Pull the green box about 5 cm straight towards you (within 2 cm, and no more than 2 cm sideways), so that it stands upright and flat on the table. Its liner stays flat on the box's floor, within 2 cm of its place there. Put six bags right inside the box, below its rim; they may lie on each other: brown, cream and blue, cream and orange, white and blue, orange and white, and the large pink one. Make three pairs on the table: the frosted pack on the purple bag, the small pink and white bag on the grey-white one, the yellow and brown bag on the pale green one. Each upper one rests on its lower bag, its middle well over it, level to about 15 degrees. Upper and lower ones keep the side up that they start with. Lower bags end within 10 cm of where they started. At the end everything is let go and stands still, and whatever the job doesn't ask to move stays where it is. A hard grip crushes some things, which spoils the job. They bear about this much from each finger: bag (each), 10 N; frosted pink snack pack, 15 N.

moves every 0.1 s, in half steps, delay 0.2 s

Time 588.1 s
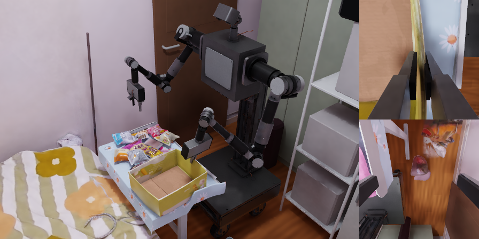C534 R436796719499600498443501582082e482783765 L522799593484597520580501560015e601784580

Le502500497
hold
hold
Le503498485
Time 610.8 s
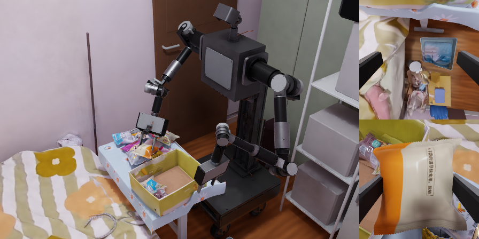C534 R462778595475580446409500542064e480763712 L535782529482598511577507564076e624754531

R598498412494426508500
R597500411493424510500
R574532430496440509500
R556556449497460505500
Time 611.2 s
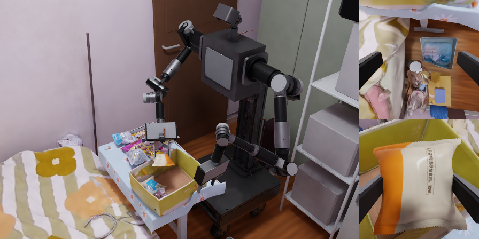C534 R487777572509576435403493477064e481755704 L535782529482598511577507564076e624754531

R535592473499480502500
R513622492
R507612500
R505592503
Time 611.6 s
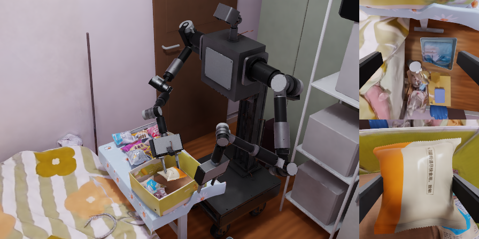C534 R497791562523574437413488453064e487750697 L535782529482598511577507564076e624754531

R503562502
R504536501
R503516499500500500512
R502504501500500500512
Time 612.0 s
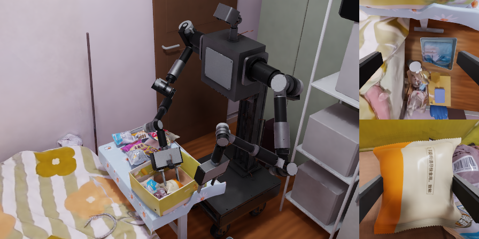C534 R497809563523575438412488453064e491754698 L535782529482598511577507564076e624754531

hold
hold
hold
hold
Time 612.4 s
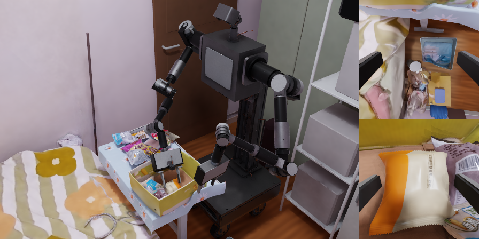C534 R497810563523575438413488453076e492754698 L535782529482598511577507564076e624754531

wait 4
R500482500
R500462500
R497428501
R497402501
R486404524500500500500
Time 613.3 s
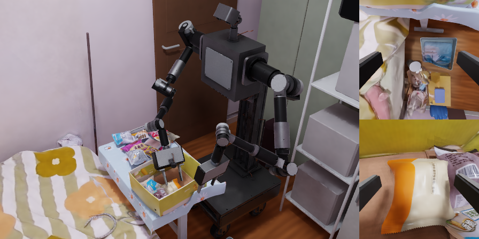C534 R499807563524575438413489453076e492754698 L535782529482598511577507564076e624754531

R475414548503500499500
R457450582506502502500
R443482609508504503500
R439498618508504503500
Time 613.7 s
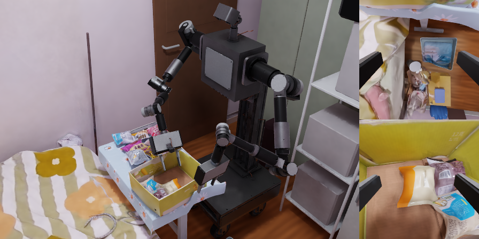C534 R496785571524576440413490452076e483754702 L535782529482598511577507564076e624754531

R442504620509502501500
R440506621509502501500
R441510619509504501500
R440516621509504501500e481536581
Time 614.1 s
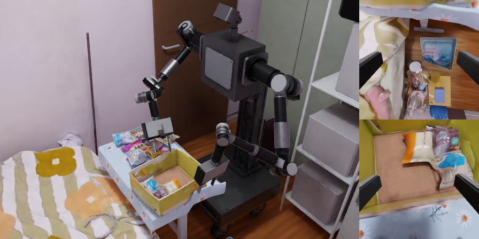C534 R484784596522581445412492453076e473762718 L535782529482598511577507564076e624754531

R442516620509504501500e485534582
R446516618509504501500
R442516620509502501500
R442518620509502501505
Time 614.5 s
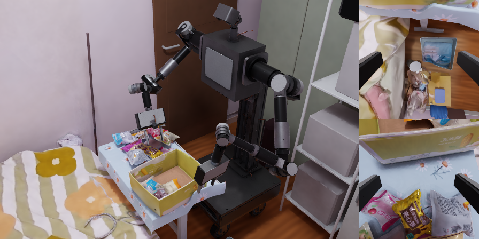C534 R472787622520584450411494455076e467769735 L535782529482598511577507564076e624754531

R442518620509504501505
R442518620511504502500
R441518622511504502500e494508588
R442518620509504501500e499506587
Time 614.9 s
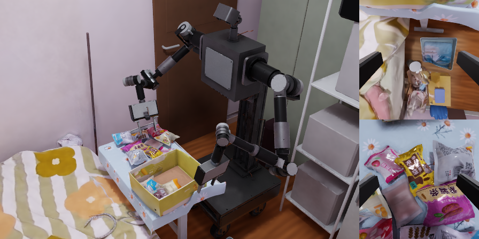C534 R461790645519587455410496456081e463771752 L535782529482598511577507564076e624754531

R446520618509504501500
R458542590507502500500
R470564562504502501500
R488558533
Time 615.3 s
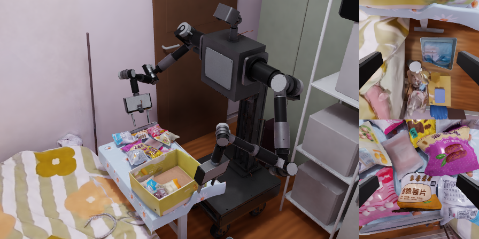C534 R448795673517591461410498457081e462772773 L535782529482598511577507564076e624754531

R500542510
R501522503
R502506501
hold
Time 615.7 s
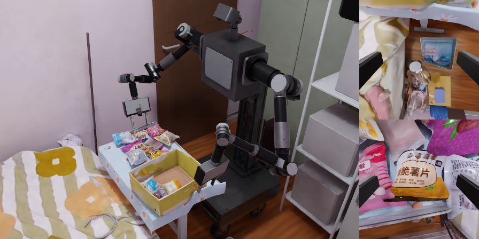C534 R446805678517591462409499458081e465774781 L535782529482598511577507564076e624754531

hold
R503514495
R506528492
R509540487502500501495
R511548483500500500495
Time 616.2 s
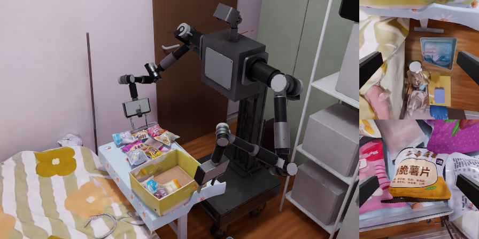C534 R446807678516591462409499458081e466775781 L535782529482598511577507564076e624754531

R510538485501498498495
R506526492501500498495
R503510495500500500495
R503502499500500500495
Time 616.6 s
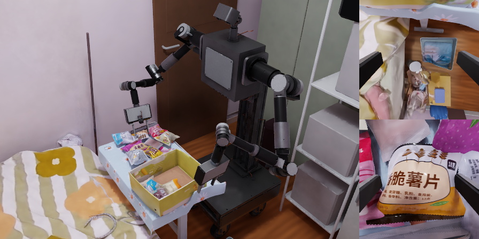C534 R448815676517591463409499458075e468776780 L535782529482598511577507564076e624754531

R500500500500500500495
R500500500500500500495
R500500500500500500495
hold
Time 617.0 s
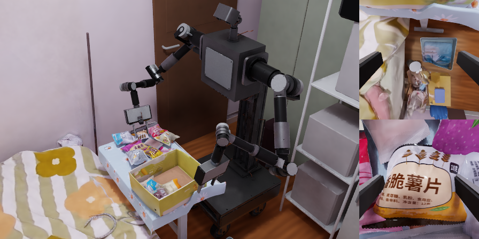C534 R448817675516591463409499458068e469777780 L535782529482598511577507564076e624754531

hold
hold
R500480500
R500460500
R498434499
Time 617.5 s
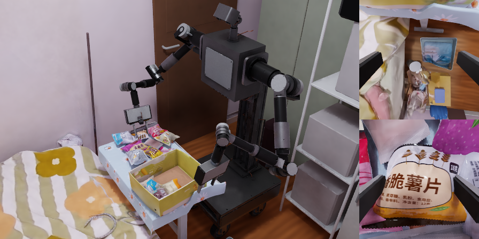C534 R448817675516591463409499458065e469777780 L535782529482598511577507564076e624754531

R498414499
R497430498
R497452498
R498476499
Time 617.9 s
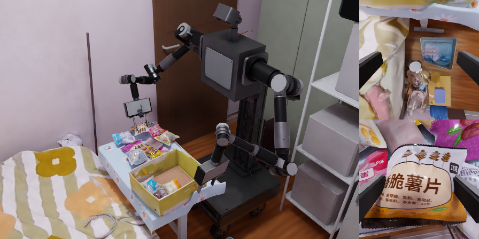C534 R448803675517592464409500458065e465774777 L535782529482598511577507564076e624754531

R498494499
hold
hold
R507496483
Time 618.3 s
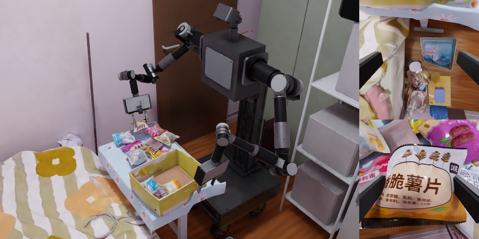C534 R448798675516592463409499458065e462773775 L535782529482598511577507564076e624754531

R512492465499498502500
R524482432499494502500
R535474410499494502500
R544468392496492502500
R544466385496492502500
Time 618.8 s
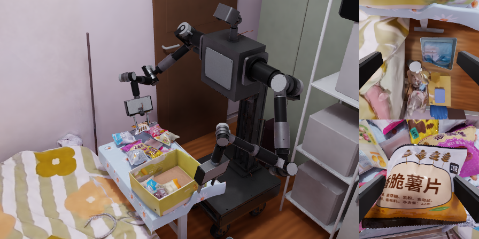C534 R451796668517592464410499456065e462772768 L535782529482598511577507564076e624754531

R545466383499492502500
R546466382499490502500
R546466382498490503500
R545466383498492503500e529466389
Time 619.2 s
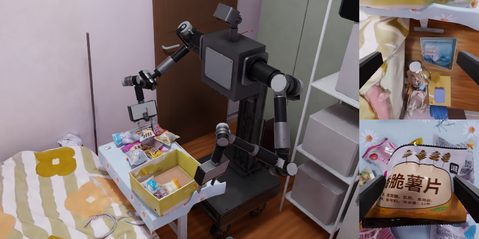C534 R461789641518591463413497451065e462767743 L535782529482598511577507564076e624754531

R550468384499492502500e539462389
R551468382497492501500
R549474381498492503500
R547480384498490503500
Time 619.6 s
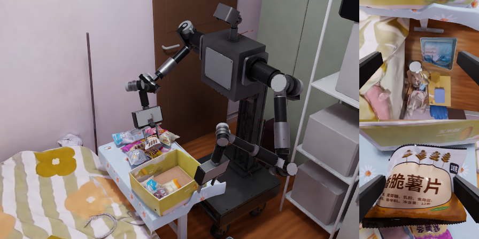C534 R469783619518591464415495447065e466760722 L535782529482598511577507564076e624754531

R547492384499490502500
R547502384499492502500e560438412
R538536412499494502500e559464438
R532572439
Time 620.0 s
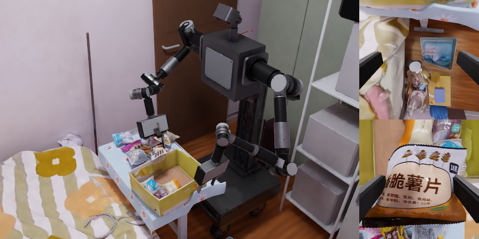C534 R479780590518591463419493441065e475747701 L535782529482598511577507564076e624754531

R517598471
R507616493
R503600502
R504580505
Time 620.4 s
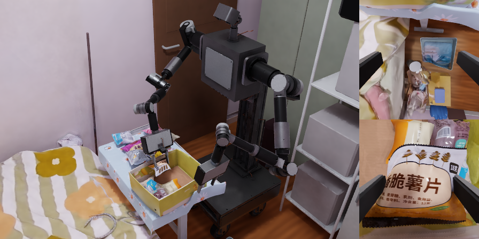C534 R484796578518591462421491440065e484743693 L535782529482598511577507564076e624754531

R503554502
R502532501
R500514500500498500511
R500502500499498502511
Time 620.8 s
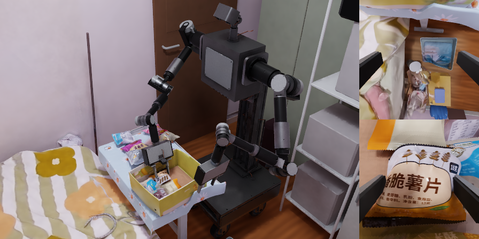C534 R484811579518591463421492440065e487747694 L535782529482598511577507564076e624754531

hold
hold
hold
hold
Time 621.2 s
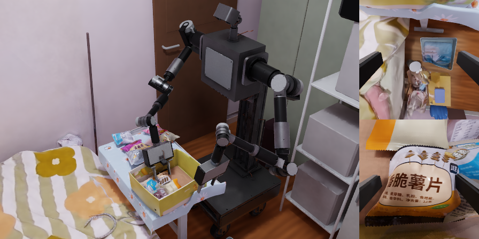C534 R484812579518591463421491439075e488747694 L535782529482598511577507564076e624754531

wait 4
R502484501
R500466500
R498434499
R498408499
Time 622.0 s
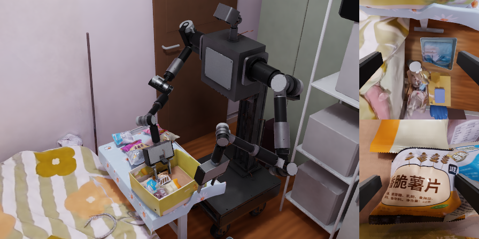C534 R486810579519591463421491439075e487747694 L535782529482598511577507564076e624754531

R496402509
R493406522
R487440559498498499500
R482474591499496497500
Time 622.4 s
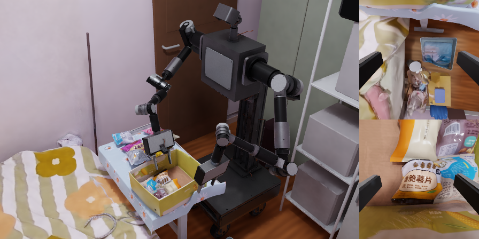C534 R485792581519591463421491439075e483746695 L535782529482598511577507564076e624754531

R476500614501496496500
R473508622
R472514623499496497500e485570589
R472516623e493564589
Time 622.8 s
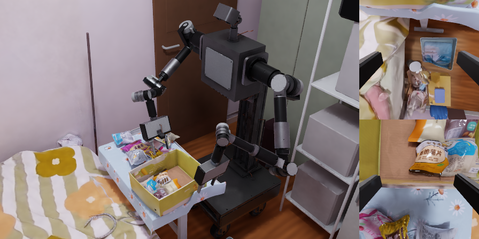C534 R481785601521591463423492437075e476756708 L535782529482598511577507564076e624754531

R475514623501498496500
R476516624501496496500
R472518626499496497500
R472516626501496498500
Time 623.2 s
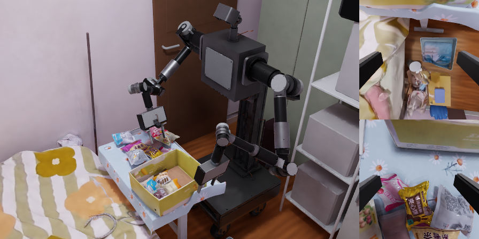C534 R476788628525590464425495434075e473768728 L535782529482598511577507564076e624754531

R473516625502498497505
R475516626499498497505
R474514627499496497500
R475516626502496497500
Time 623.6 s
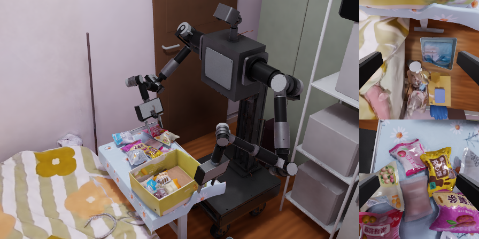C534 R472790651528589465427496432079e471775746 L535782529482598511577507564076e624754531

R475518623502496497500
R477520620
R480542590501500498500e528510587
R486564560e536510568
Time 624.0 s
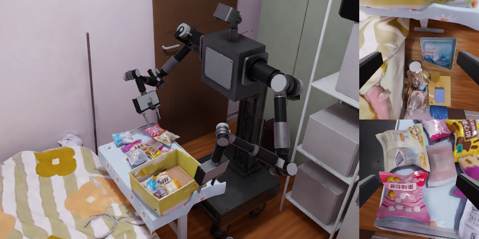C534 R466794681532589466430498429080e472779771 L535782529482598511577507564076e624754531

R497554529
R502542511
R501520503
R502504501
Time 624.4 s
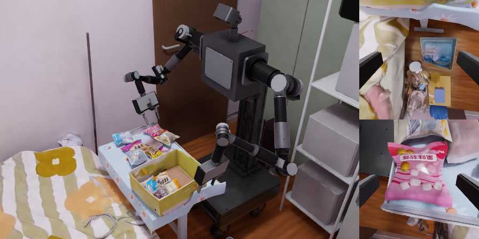C534 R464804692533588466430499429080e477781785 L535782529482598511577507564076e624754531

hold
hold
R503514495
R508528491
R515538488498498499495
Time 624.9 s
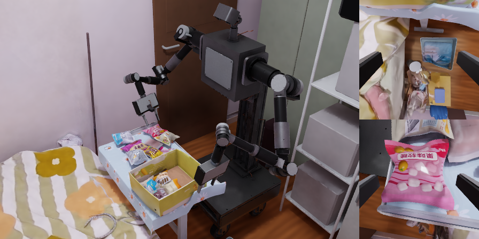C534 R464807692533588467430499429080e479781785 L535782529482598511577507564076e624754531

R517546485498498499495
R515536488501500498495
R512522493501500498495
R505510496500500500495
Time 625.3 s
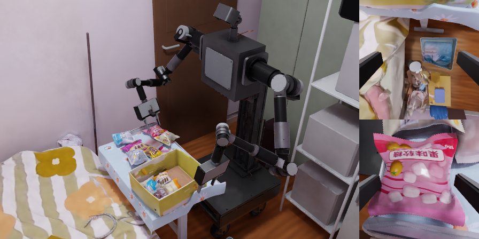C534 R466815690533588467430499428075e482782786 L535782529482598511577507564076e624754531

R501502498500500500495
R501500498500500500495
R500500500500500500495
hold
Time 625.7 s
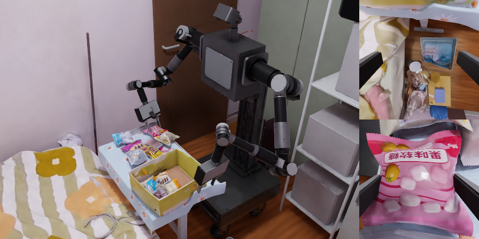C534 R467817689533588467430499429069e483783786 L535782529482598511577507564076e624754531

hold
hold
R500486500
R500474500
R498452499
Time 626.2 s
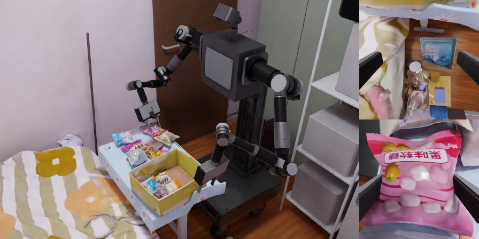C534 R468817689533588467430500429066e482783786 L535782529482598511577507564076e624754531

R498432499
R497428498
R497430498
R498448496
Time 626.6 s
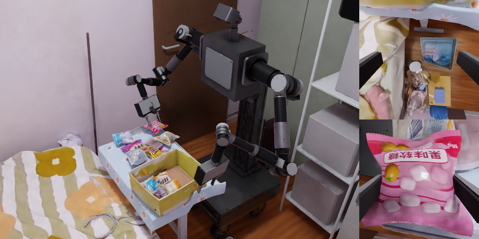C534 R468806689534588468430501429066e479782783 L535782529482598511577507564076e624754531

R498468496
R498484499
R500496500
hold
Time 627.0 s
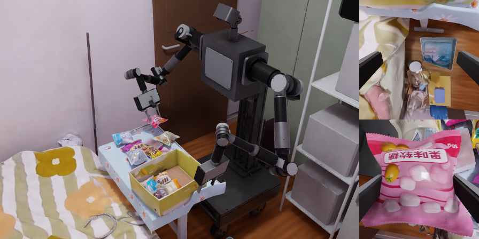C534 R468796689533588467430500429066e475780779 L535782529482598511577507564076e624754531

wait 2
R508496481
R513490463500502500500
R527482431499506497500
R538476405500508493500
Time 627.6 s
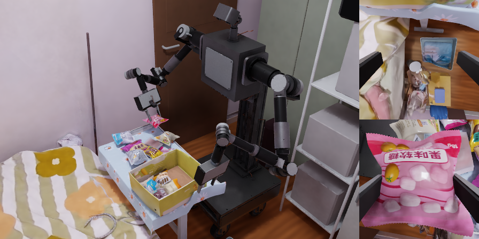C534 R469795686534588467430500429066e475780775 L535782529482598511577507564076e624754531

R546470389500508493500
R546466382499510494500
R550466379499508494500
R550468379500508493500
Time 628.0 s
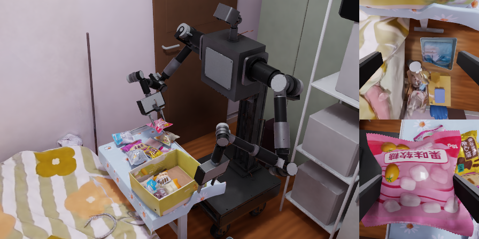C534 R477790666535587465425504434066e476780757 L535782529482598511577507564076e624754531

R549468381500510493500
R551466382500510493500
R552468381500508493500
R550470379500508493500
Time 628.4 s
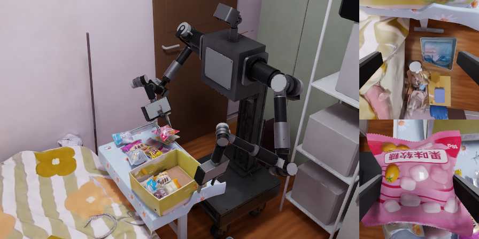C534 R487784640536585462420508441066e480776735 L535782529482598511577507564076e624754531

R549476381500510493500
R549482381499510494500
R554490382502508494500
R555492380502508494500
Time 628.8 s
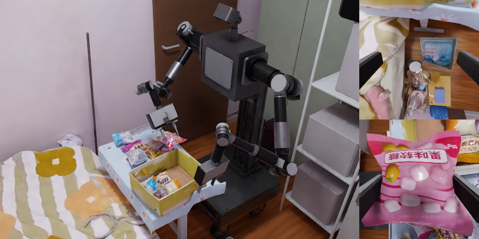C534 R495779617537584460416512447066e485769717 L535782529482598511577507564076e624754531

R552494381500510493500
R552498381500510493500e517432432
R542530405502506494500e511448452
R529558428502504497500
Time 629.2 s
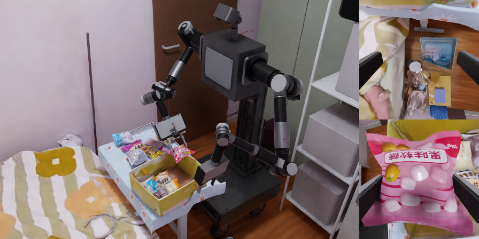C534 R507778588538582457412517455066e492757700 L535782529482598511577507564076e624754531

R519592462
R506620492
R504606501
R503584502
